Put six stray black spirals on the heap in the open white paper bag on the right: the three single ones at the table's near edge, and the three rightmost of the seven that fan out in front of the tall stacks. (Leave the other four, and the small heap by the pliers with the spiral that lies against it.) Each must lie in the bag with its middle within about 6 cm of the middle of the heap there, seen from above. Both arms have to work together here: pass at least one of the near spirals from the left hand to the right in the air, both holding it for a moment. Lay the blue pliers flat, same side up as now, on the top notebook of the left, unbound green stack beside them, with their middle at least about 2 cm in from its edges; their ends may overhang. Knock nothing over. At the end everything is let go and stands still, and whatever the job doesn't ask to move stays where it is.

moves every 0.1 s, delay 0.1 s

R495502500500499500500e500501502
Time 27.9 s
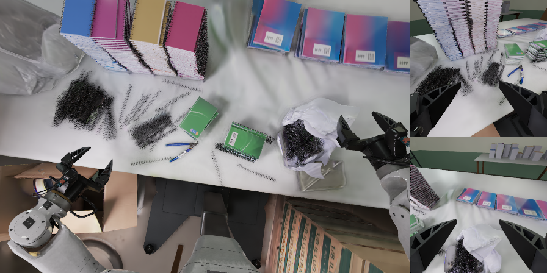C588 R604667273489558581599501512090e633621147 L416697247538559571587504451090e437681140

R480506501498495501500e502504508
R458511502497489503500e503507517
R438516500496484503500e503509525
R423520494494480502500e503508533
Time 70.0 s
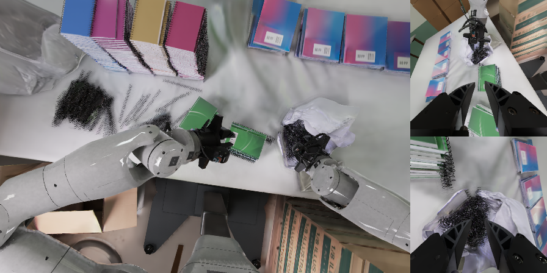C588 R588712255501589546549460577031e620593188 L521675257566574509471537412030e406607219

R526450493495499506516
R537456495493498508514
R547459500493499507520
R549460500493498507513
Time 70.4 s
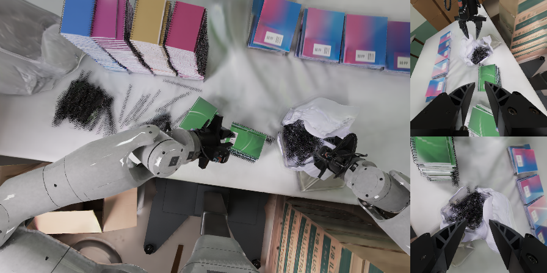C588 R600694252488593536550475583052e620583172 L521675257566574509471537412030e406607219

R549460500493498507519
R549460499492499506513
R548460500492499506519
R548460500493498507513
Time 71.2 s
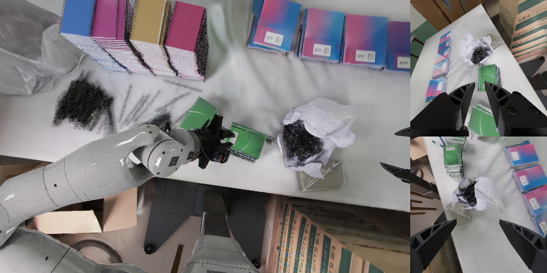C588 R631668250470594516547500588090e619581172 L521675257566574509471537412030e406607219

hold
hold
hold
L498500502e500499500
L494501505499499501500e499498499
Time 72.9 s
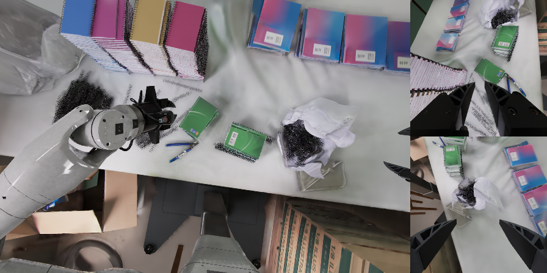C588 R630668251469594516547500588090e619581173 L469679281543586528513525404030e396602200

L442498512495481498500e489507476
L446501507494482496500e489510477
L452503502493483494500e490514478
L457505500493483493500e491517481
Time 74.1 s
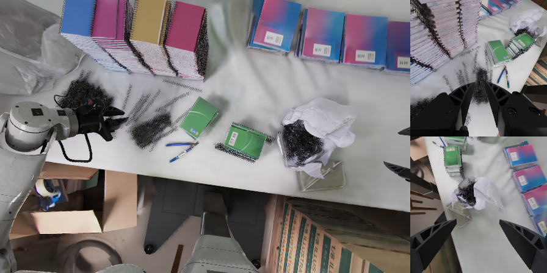C588 R630668251469594516547500588090e619581173 L439693276556581519559477423030e390622188

L518510498491498490500e504517514
L520507501492500492500e505513516
L519503502492501493500e506510518
L519501503493502495500e507507520
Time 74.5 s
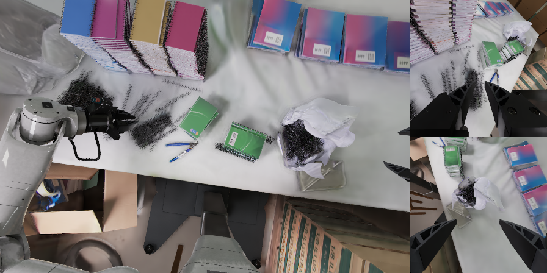C588 R630668251469594516547500588090e619581173 L447699274565575506556457429030e392628194

L518499504493502496500e507503520
L517498504493502497500e508501520
L514496505494502498500e508498519
L512495505495502499500e507496518
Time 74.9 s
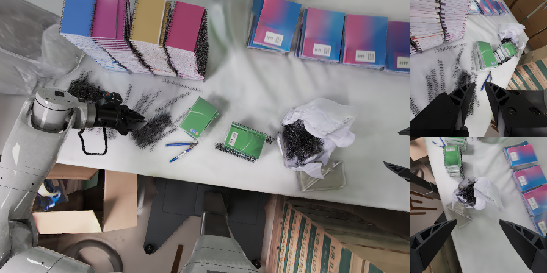C588 R630668251469594516547500588090e619581173 L453699274568573497552449432030e394629201

L509494506496502500500e507494517
L506493506496502501500e507493516
L504493506496502501500e507493514
L502493506497501502500e506492512
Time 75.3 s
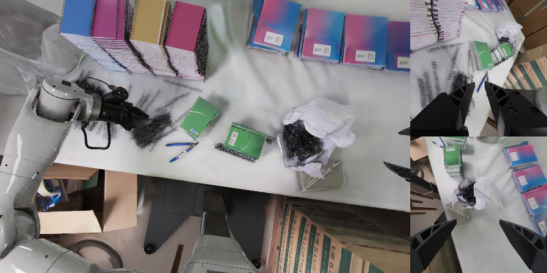C588 R630668251469594516547500588090e619581173 L456698275567574490551444434030e397627208

L500494505e505492509
L500493505499501501500e504493507
L499494504499501502500e504494507
L500496503e503495505
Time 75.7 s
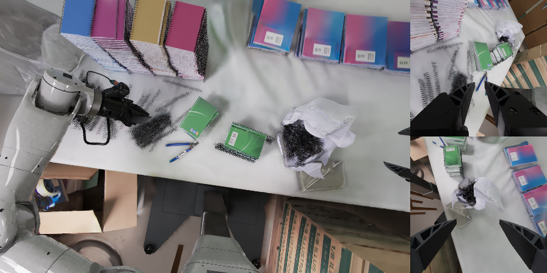C588 R630668251469594516547500588090e619581173 L456696277565575487551444435030e398624210

L499497502e501497503
L499499502e501499502
hold
hold
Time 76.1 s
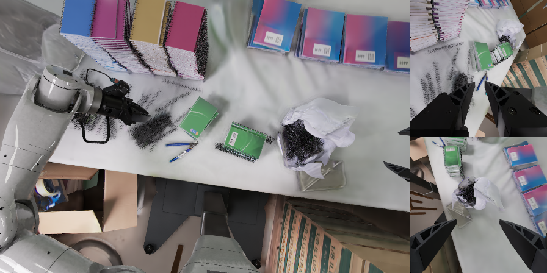C588 R630668251469594516547500588090e619581173 L456695277565575487552445435030e399623212

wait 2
L502503501498500500500e503500505
L508514502496501501500e510502515
L516528503493503502500e520504528
L521540505491505504500e531507538
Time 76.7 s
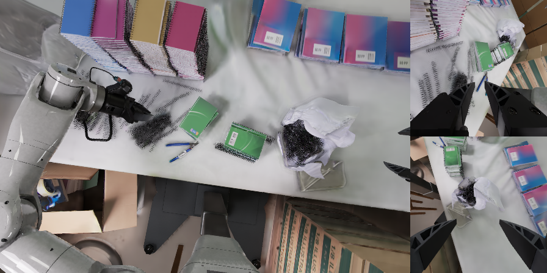C588 R630668251469594516547500588090e619581173 L459700278564575483551442437030e404624218

L523546505491505506500e540509542
L524546507493506507500e545510540
L521543508496507509500e548510536
L520535509498507508500e545510529
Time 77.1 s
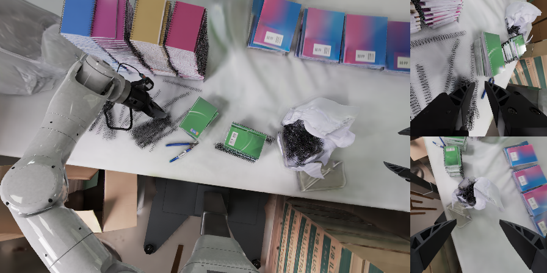C588 R630668251469594516547500588090e619581173 L467718282556578471552440439030e419627232

L516525509500506507500e537508520
L511515506500504505500e524505512
L505507502e510502505
L501503499
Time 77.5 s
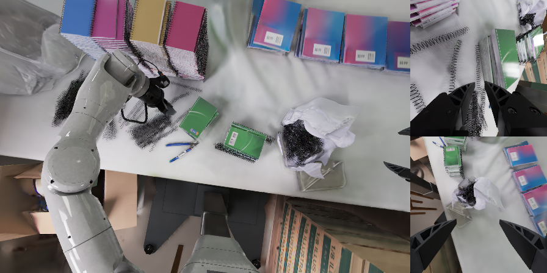C588 R630668251469594516547500588090e619581173 L472724285548582468552444435030e430630239

L499501498
hold
hold
hold
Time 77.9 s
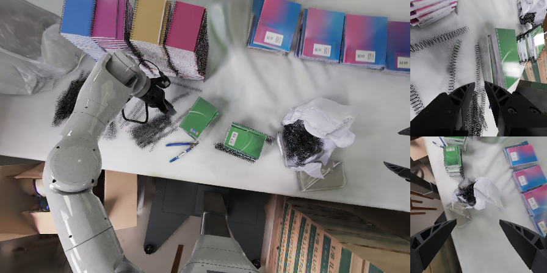C588 R630668251469594516547500588090e619581173 L472724284548582468552444436030e430630238

hold
L501506497500499500500
L503510494500498500500
L505512491500497500500
L504508494
L504507494
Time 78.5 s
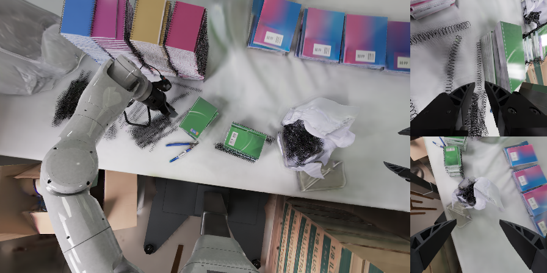C588 R630668251469594516547500588090e619581173 L473728282549582470554445437030e428631237

L505510494500499499500
L505509493
L504508494
L505508495
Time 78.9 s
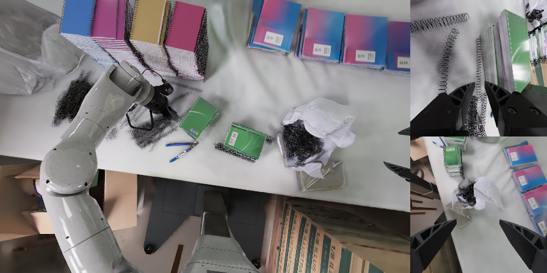C588 R630668251469594516547500588090e619581173 L475732280549582470555444437030e427633237

L504510497500500500488
L503510499500500500488
L502506500500500500492
L502504499
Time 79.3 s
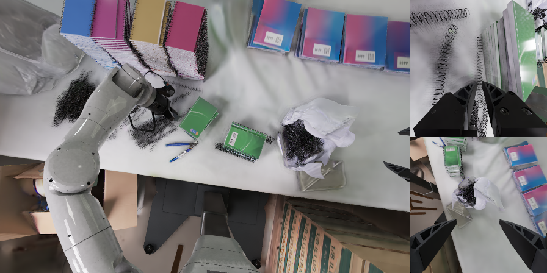C588 R630668251469594516547500588090e619581173 L476734280550582471555444438018e428634237

L501503498500500500482
L501503498500500500483
L500503498500500500490
L499503498500500500490
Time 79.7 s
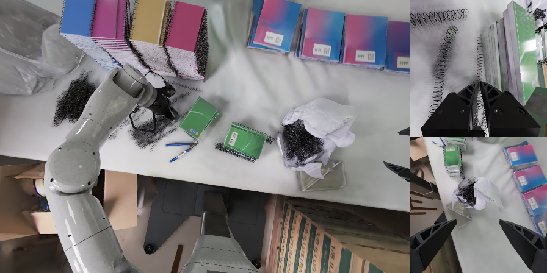C588 R630668251469594516547500588090e619581173 L476734280550581471555444438011e428634237

L499502498500500501490
L498495500499496501490e494492498
L497487502499491501490
L495480505500488500490
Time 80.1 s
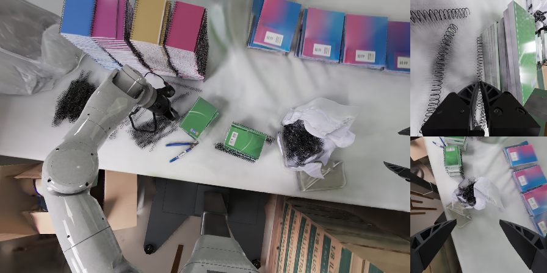C588 R630668251469594516547500588090e619581173 L475733279551582473559444442011e425632236

L496477507501488499490
L494471510501493499490
L492465513
L502457511506505500490e496470499
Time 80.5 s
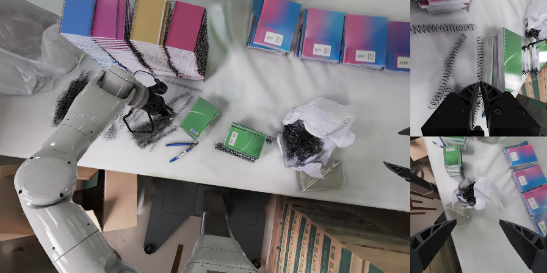C588 R630668251469594516547500588090e619581173 L473721283554582479564445447011e418624232

L511453506509509501490e495463496
L516457501509509501490
L513466501508507501490
L507482499504504500490
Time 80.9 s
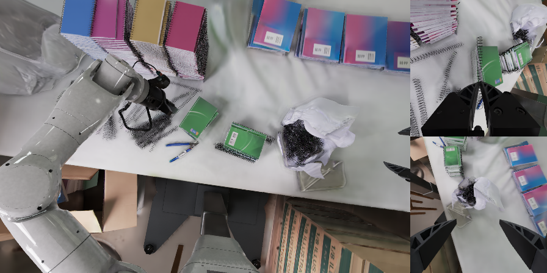C588 R630668251469594516547500588090e619581173 L477708283550585482559451436011e417616231

L503492502
Le502496501
hold
hold
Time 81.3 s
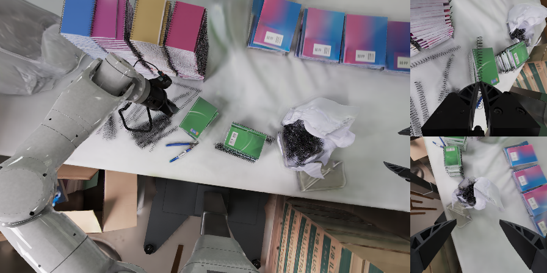C588 R630668251469594516547500588090e619581173 L478706283550585483558452435011e416614230

L501498501
hold
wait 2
L504500501501502501490e504498503
L517501503504507503490e512496508
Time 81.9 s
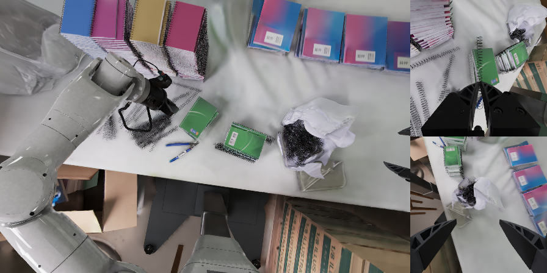C588 R630668251469594516547500588090e619581173 L479706283549585483557453433011e419613232

L534501507510513506490e523493515
L552500508515519509490e534490519
L569498506518525510490e546488522
L584496503521529509490e556486522
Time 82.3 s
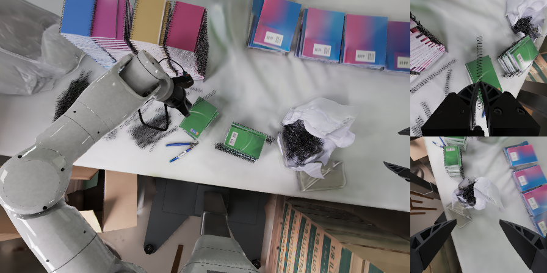C588 R630668251469594516547500588090e619581173 L496706287535593489544473414011e431610237

L594495496524531508490e563485518
L602493485526533506490e567485512
L606491473525534504490e568486506
L605491461524533501490e568489500
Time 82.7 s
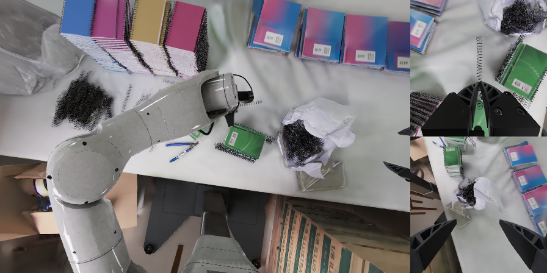C588 R630668251469594516547500588090e619581173 L535704284526596511503511401011e455605242

L598492453522530499490e563491494
L584494447518527498490e556493490
L570495448514524497490e547495488
L550497456511518498490e535496489
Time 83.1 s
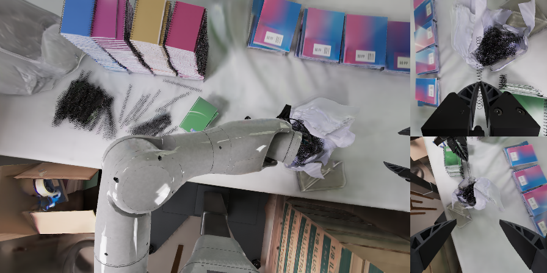C588 R630668251469594516547500588090e619581173 L570701265536590525467537413011e476602241

L529498472506511498490e521498493
L512499487502504499490e508499497
L502499499
hold
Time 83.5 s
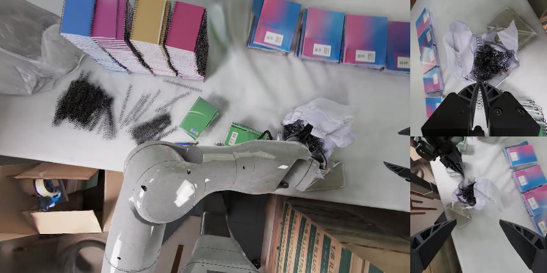C588 R630668251469594516547500588090e619581173 L577700258540588526460542418011e483601239

hold
hold
L502506500
L504511501
L504516501
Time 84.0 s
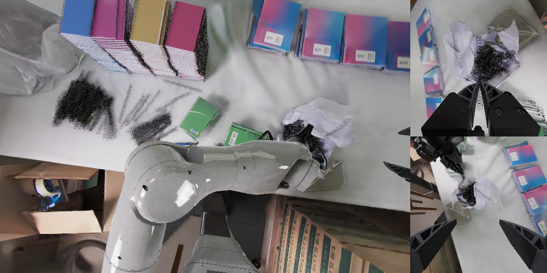C588 R630668251469594516547500588090e619581173 L578702259540588526460542418011e484602239

L503512501
L503512501
L504513502
L503515502
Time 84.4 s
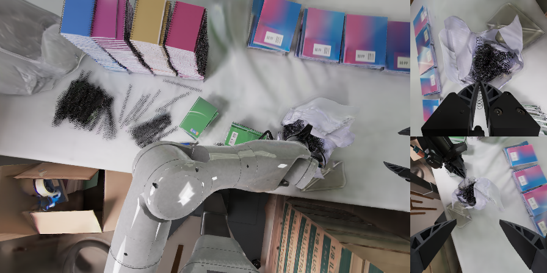C588 R630668251469594516547500588090e619581173 L580707259540588526460542418011e486606239

L504516501
L502510501e500514503
L502510500e499514503
L503513500
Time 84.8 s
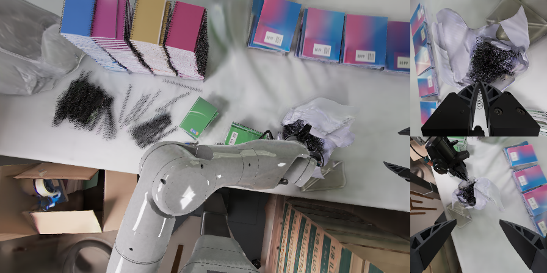C588 R630668251469594516547500588090e619581173 L581712260540588526460543419011e488611239

L504516501
L503514500
L503512501500501500490
L503512501
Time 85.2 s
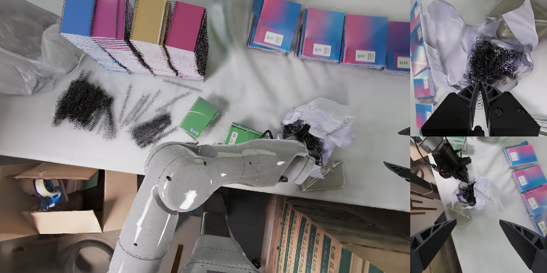C588 R630668251469594516547500588090e619581173 L582716260540588526460543419011e489615239

L502512501e501516501
L502512500e500517501
L501508499499500500518
L500504500500500500518
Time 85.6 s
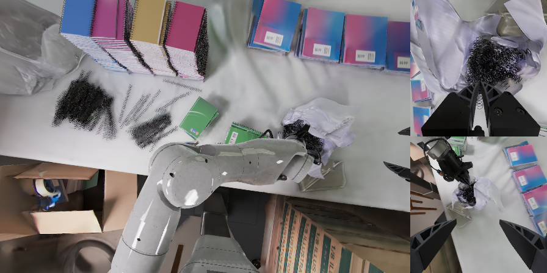C588 R630668251469594516547500588090e619581173 L583720261540588526459543419019e490619239

L500501500500500500514
hold
hold
hold
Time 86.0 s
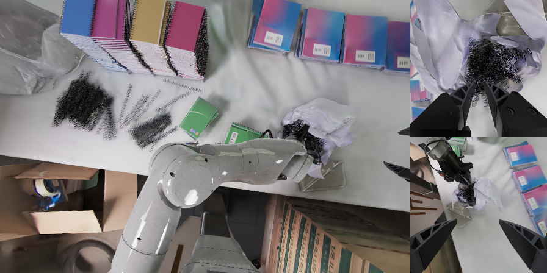C588 R630668251469594516547500588090e619581173 L583720261540588526460543419027e490619239

hold
L496488496
L493475492
L485458494499497500500
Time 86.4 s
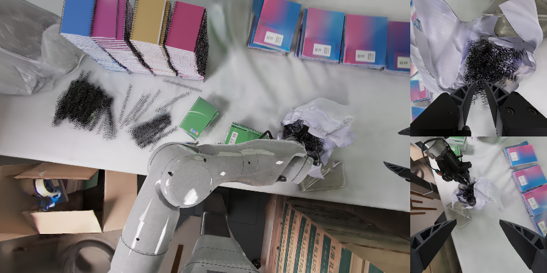C588 R630668251469594516547500588090e619581173 L581714258539588525460541418027e485614240

L476450498498494500500
L468449508496489499500
L463454514495486499500
L459457518494484499500
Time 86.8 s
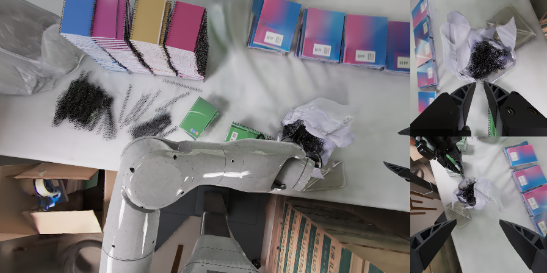C588 R630668251469594516547500588090e619581173 L569698259536590525471536411027e475604241

L459458518493484499500e465462493
L459458519494484499500e468457488
L457456523496484501500
L465464518496486500500
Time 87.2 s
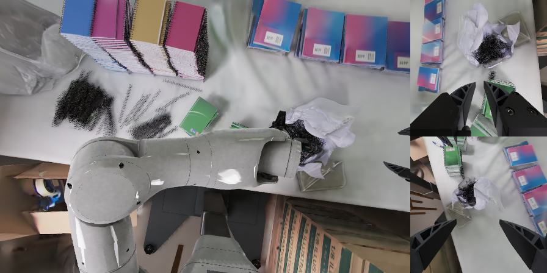C588 R630668251469594516547500588090e619581173 L552683265530593523492526404027e462592239

L473471513496489499500e481473485
L486484506498495500500e493479488
L493491506
L499499500
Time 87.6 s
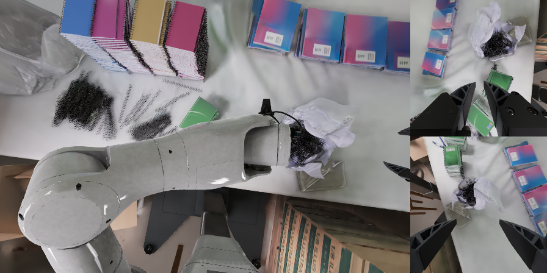C588 R630668251469594516547500588090e619581173 L546676268528593522501523403027e455585236

hold
hold
L490506513498496499500e492505502
L460525545494486496500e473520508
L414554577490475495500e451539511
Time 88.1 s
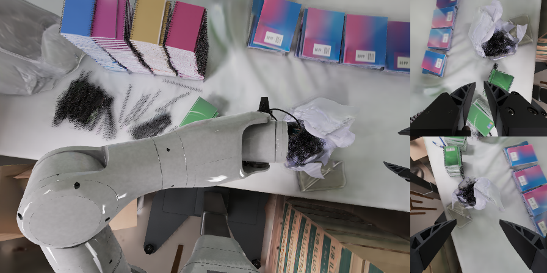C588 R630668251469594516547500588090e619581173 L536681280529593521513518403027e448592237

L364587581486468498500e437553506
L404564544490479500500e459536502
L392571521489480503500e461535495
L378576507489481503500e459537490
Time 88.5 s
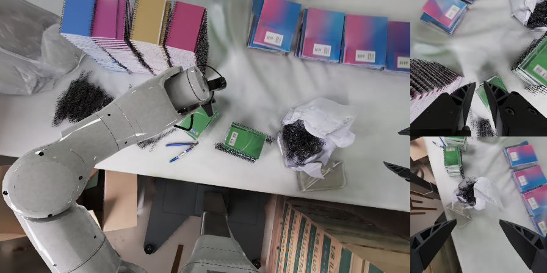C588 R630668251469594516547500588090e619581173 L501704297526595516538506408027e433604238

L399560503491484505500e468527491
L448533492494492502500e484515494
L483511498e494506498
L486508497
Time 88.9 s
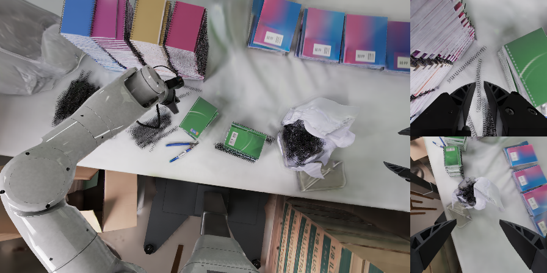C588 R630668251469594516547500588090e619581173 L469723298518598511553500415027e425611235

hold
hold
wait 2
L501506500
L501512500
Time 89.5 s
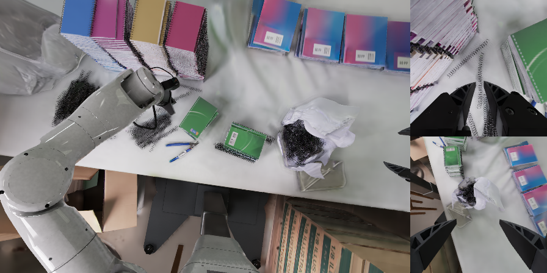C588 R630668251469594516547500588090e619581173 L470723297518598511553500415027e424612235

L500513500
L501513500
L502514501
L501515500
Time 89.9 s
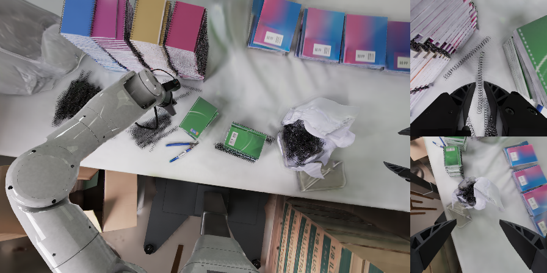C588 R630668251469594516547500588090e619581173 L470729297518598511553500415027e425615236

L501514500
L501513500
L501512500
L500511500
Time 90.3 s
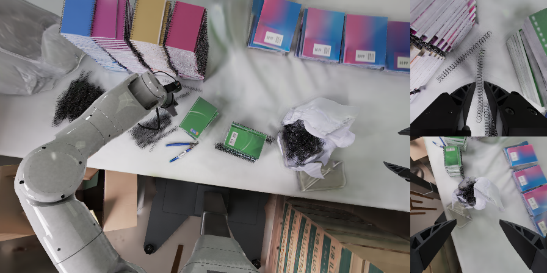C588 R630668251469594516547500588090e619581173 L470734297518598511553500415027e427618237

L500506501500500501473
L500502501500500501473
L500500501500500500485
L500500501500500500490
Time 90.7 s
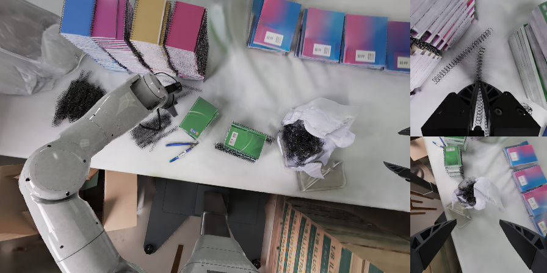C588 R630668251469594516547500588090e619581173 L470735297518598511553500415011e428619238

L500500501500500500490
L500500500500500500490
L500489499
L500478499
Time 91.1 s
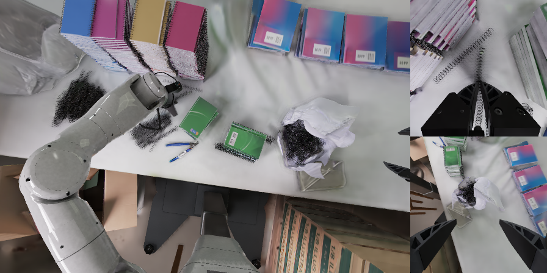C588 R630668251469594516547500588090e619581173 L470733297517598510553500415011e426616237

L505463500
L509454499502501500490
L521453497505508499490
L529455494507513499490
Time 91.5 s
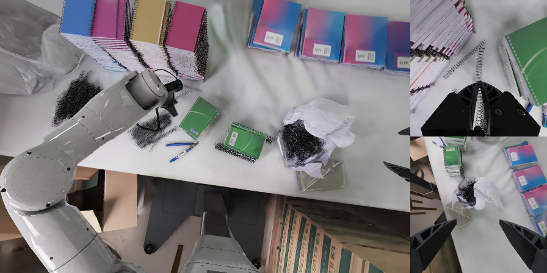C588 R630668251469594516547500588090e619581173 L474719295518598512549502413011e424610235

L534460490507514499490
L536462490507514499490
L536464489507514500490
L537464489507514500490
